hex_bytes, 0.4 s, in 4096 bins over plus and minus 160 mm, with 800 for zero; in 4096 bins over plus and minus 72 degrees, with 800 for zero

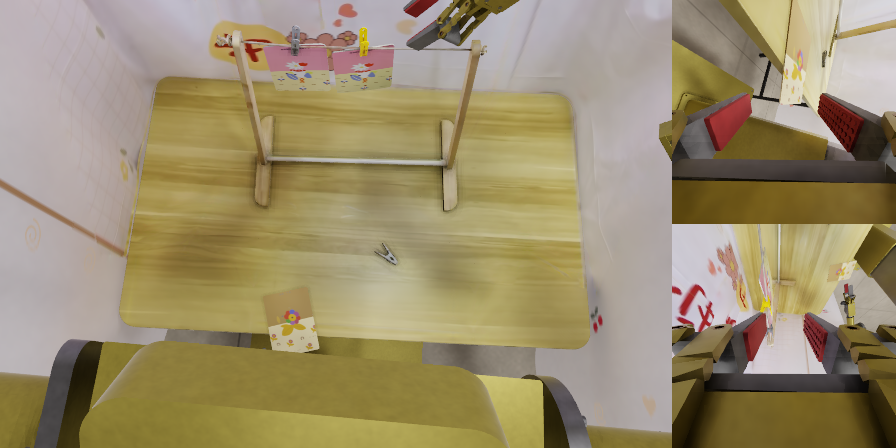R 108 615 454, -58 82 -1, 4 1 -100, 43. L -159 1146 46, 78 47 41, 42 -88 21, 72. Camera 1170, 0 96 28, 100 0 0

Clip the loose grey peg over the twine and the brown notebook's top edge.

8008008008008008007D88238458AC7F080F7F5A80
